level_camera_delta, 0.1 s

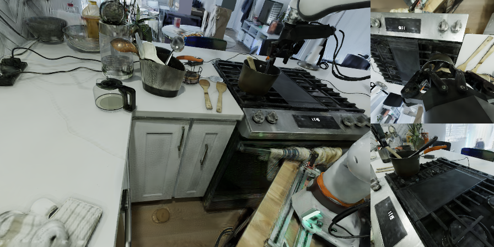R 446 225 774, 17 97 20, -96 20 -18, 55. Camera 447, 10 63 77, 99 -16 0

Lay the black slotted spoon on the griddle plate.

R507515551520534507489
